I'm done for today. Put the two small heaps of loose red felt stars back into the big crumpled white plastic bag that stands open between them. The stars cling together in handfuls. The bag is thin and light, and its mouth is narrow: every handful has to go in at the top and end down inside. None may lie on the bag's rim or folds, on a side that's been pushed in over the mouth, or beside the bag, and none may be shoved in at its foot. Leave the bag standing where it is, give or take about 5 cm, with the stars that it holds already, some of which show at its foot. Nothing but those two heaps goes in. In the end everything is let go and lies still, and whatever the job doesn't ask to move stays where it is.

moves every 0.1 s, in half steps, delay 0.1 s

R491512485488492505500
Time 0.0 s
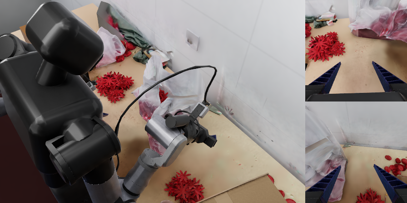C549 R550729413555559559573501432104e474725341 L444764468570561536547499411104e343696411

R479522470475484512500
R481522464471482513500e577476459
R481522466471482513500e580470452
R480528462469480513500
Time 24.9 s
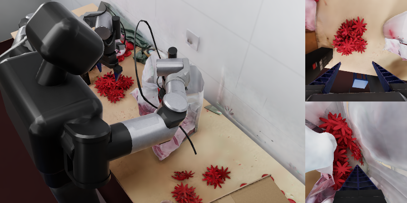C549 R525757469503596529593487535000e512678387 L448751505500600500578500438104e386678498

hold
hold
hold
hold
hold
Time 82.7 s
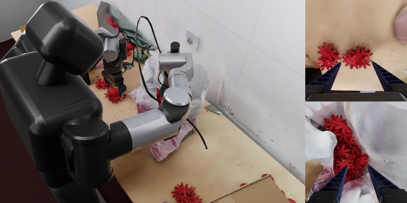C549 R525749466501596527592489537064e516670387 L453780505501600499567499425103e399677499

R495392486
R495392486
R499392484
R499434492
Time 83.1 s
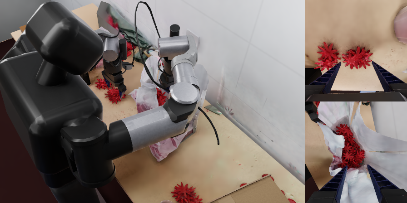C549 R524725462500596527592489537064e520660382 L453780505501600499566499425103e399677499

R500476502e500500500
Re498510502
hold
hold
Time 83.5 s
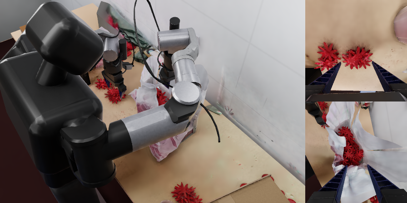C549 R524722462501596527592489537064e521658382 L453780505501600499566499425103e399677499

hold
L498504500
L498508500
L498512498
L498510498
L498510498
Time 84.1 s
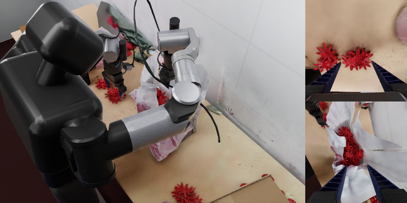C549 R524722462501596528592489537064e521658382 L453781505501600500566499425103e399677499

L498510500
L496512498
L496510500
L498510498
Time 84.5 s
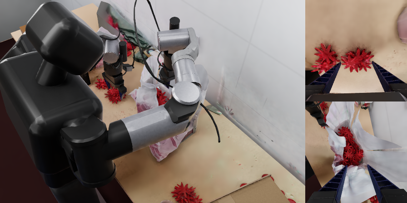C549 R524722462501596528592488537064e521658381 L453783505501600500566499425103e399679498

L498512500
L498512498
L496508500
L498506500
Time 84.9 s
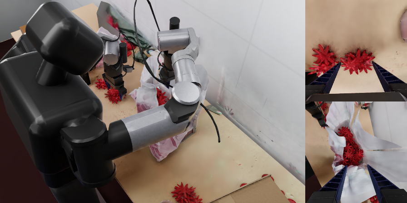C549 R524722462501596528592488537064e521658381 L453785505501600500566499425103e400680498

L498508500
L498508498
L498510498
L498512498
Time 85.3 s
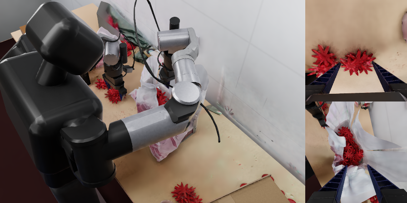C549 R524722462501596528592488537064e521658381 L453786506501600500566499425103e400680498

L500500500
L500500500
hold
hold
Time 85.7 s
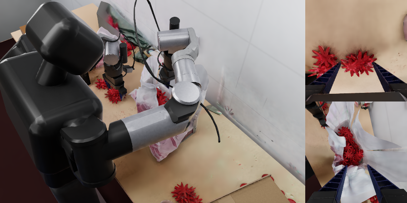C549 R524722462501596528592488537064e521658381 L453786507501600500566499425103e400680498

L500500498500500500460
L500500498500500500460
L502500496500500500460
L502500496500500500460
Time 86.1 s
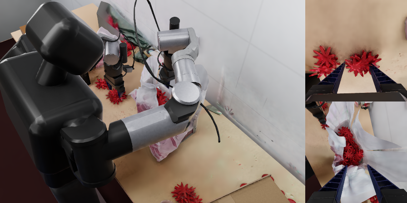C549 R524722462501596528592488537064e521658381 L452786507500600500566500425074e400680498

L502502496500500500460
L502502496500500500460
L502502496
L502500496
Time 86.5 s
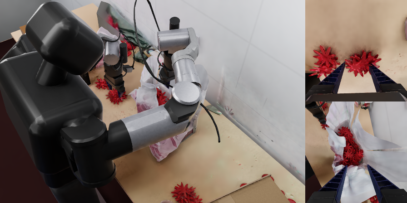C549 R524722462501596528592488537064e521658381 L452786507500600501567500426073e400680498

L502500496
L502502496
L502502496
L502502496
L502502496
L502500496
L502478496
L502456496
L500444498500500498460
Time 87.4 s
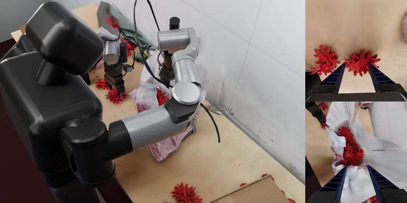C549 R524722462501596528592488537064e521658381 L453783506500600500567500425065e400679498

L500444502500500498460
L500466502500500500460
L502488502502500500460
L500500500500500500460
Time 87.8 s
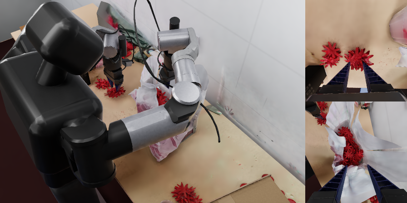C549 R524722462501596528592488537064e521658381 L453775506501600500567499425032e397674500

L500500500500500500477
L500500502500498500493
hold
hold
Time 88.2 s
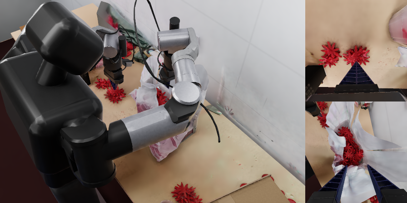C549 R524722462501596528592488537064e521658381 L453775506501600500567499425000e397674500

L496500502500474500540
L496500504500446500540
L494500505500438502540
L496498504500438502540
L494498505500438502540
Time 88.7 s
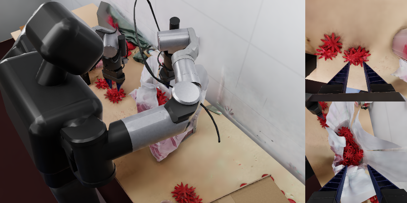C549 R524722462501596528592488537064e521658381 L453775506501600500589499455051e397674500

L494500505500438500540
L494500505500440500528
L496500502500440500514
L496500502500438500500e486514495
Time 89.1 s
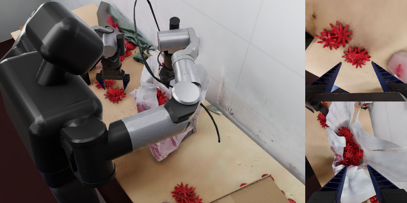C549 R524722462501596528592488537064e521658381 L452775506501600500600499500101e395675499

L496500504500438502500e486516495
L496506500498440500500
L496510502500440500500
L490520505500438502500
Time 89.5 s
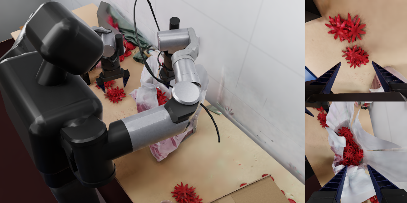C549 R524722462501596528592488537064e521658381 L452776506500600500589500545102e393677499

L494526505500438500500
L496518504500466500500
L496506504500494500500
L500500504
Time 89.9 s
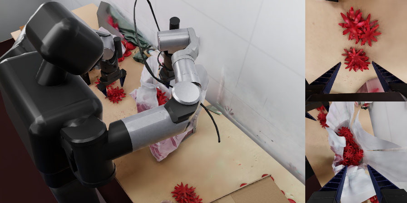C549 R524722462501596528592488537064e521658381 L451780507500600499571500571102e392679498

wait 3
L498504500
L498508500
L500510500
L498510500
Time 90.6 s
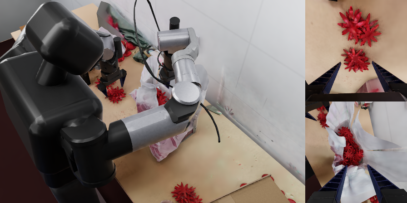C549 R524722462501596528592488537064e521658381 L451781507501600499570500571103e392680498

L498510500
L498512502
L498512502
L498510500
